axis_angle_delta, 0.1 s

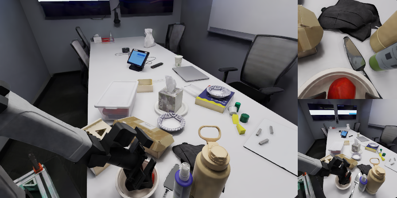R 326 -100 48, 60 -37 -71, -30 -93 22, 74. Camera 135 -328 561, 60 60 -52, 69 -72 -4

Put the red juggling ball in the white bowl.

position: -1.7 0.9 4.2; rotation: 0.44 0.65 0.62 0.4
